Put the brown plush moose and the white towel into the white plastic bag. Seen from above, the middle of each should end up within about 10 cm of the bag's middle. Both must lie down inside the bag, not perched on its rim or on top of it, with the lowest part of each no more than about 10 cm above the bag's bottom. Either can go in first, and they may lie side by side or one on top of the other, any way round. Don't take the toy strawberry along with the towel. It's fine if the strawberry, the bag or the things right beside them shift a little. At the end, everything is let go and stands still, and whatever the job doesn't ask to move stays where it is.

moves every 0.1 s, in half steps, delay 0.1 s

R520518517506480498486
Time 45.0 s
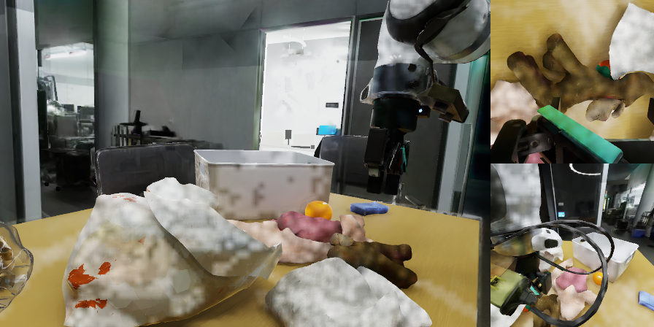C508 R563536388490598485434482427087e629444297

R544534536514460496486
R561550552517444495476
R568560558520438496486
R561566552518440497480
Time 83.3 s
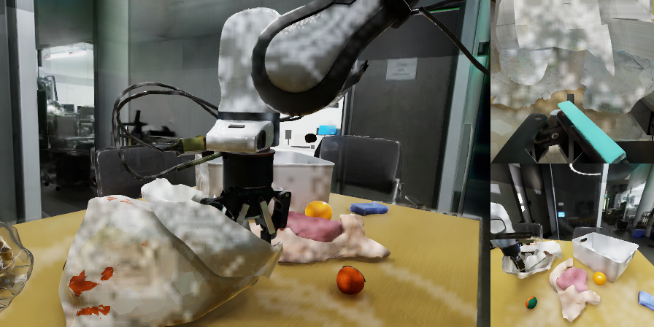C508 R506558369505600504588494546061e599436324

R496500500
R496500500
hold
hold
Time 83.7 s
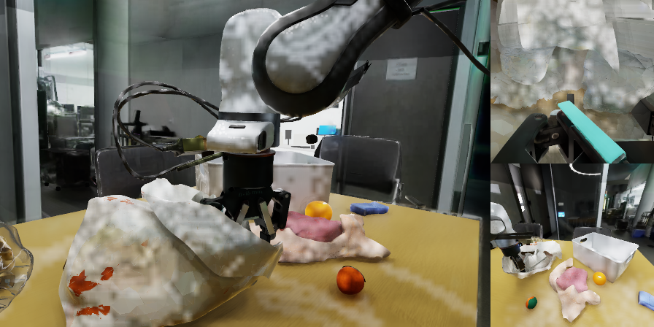C508 R505558369504600504588495547061e600436324

hold
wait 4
R499474498
R499448498
R499416498502500499500
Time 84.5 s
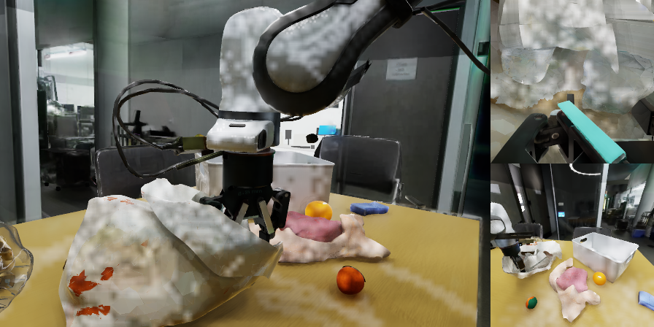C508 R505557369503600504588496547061e601436323

R504392498504500498500
R504374505506500499500
R507366510511502500500
R506364519516502502500
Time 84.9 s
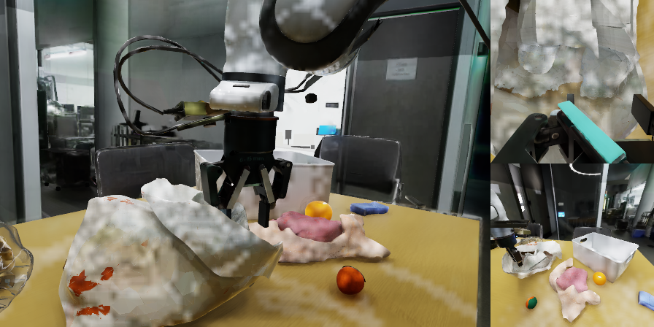C508 R504543369499600506588498547061e608436320

R505364526520502502500
R508404523516502497500
R509444516513504494500
R510478513509504492500
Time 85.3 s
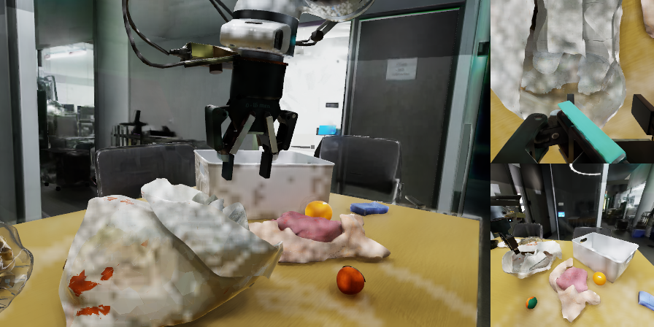C508 R503525371494599511588500548061e616437317

R509496511506504489500
R508500509506506489500
R507498510506506489500
R502498510505506491500
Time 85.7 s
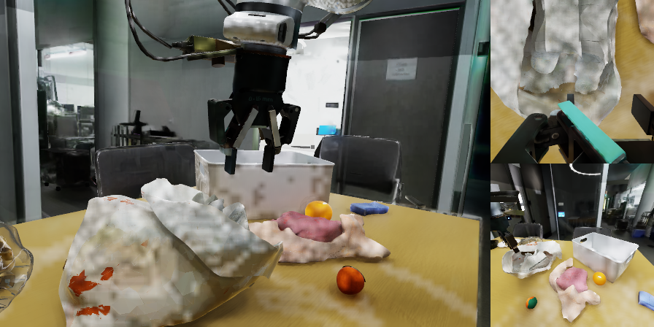C508 R504524371495599513588498548061e617438317

R498496510504504494500
R498498510
R499500507
R500500504
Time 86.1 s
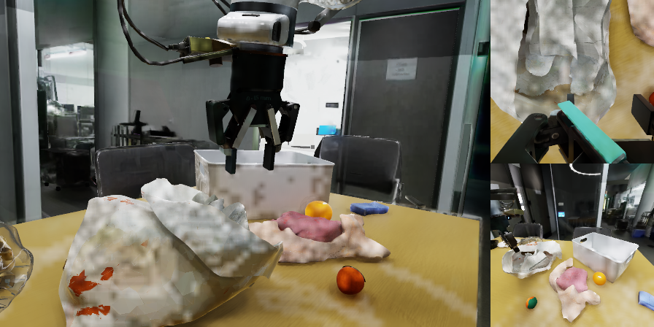C508 R505524372498599515589494546061e616437317

hold
hold
hold
hold
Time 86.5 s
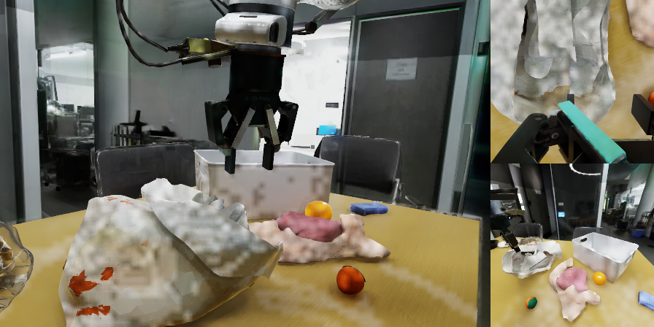C508 R504524372499599515589494546061e615437317

hold
hold
hold
hold
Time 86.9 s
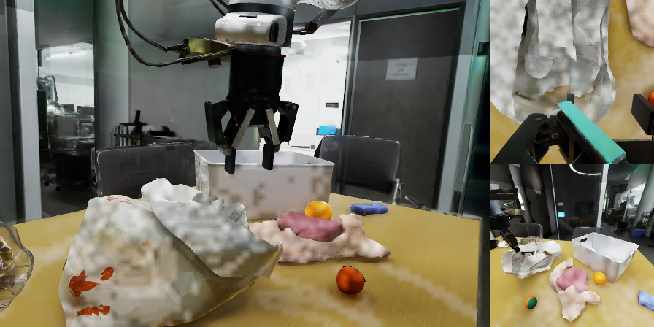C508 R504524372499599515589494546061e615437317

hold
hold
hold
hold
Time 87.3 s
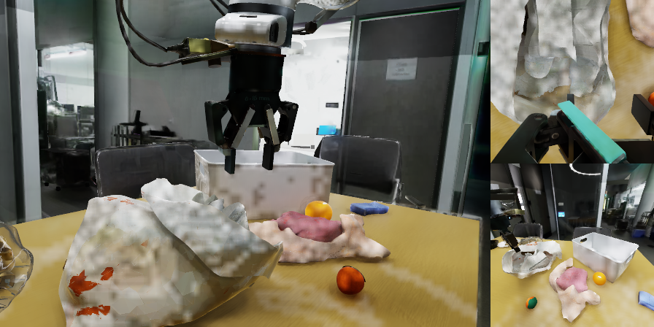C508 R504524372499599515589494546061e615437317

hold
hold
hold
hold
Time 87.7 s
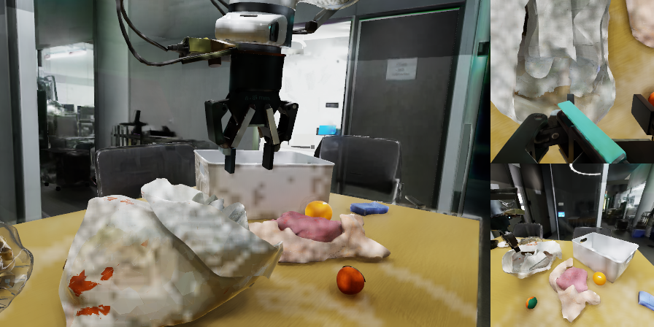C508 R504524372499599515589494546061e615437317

done
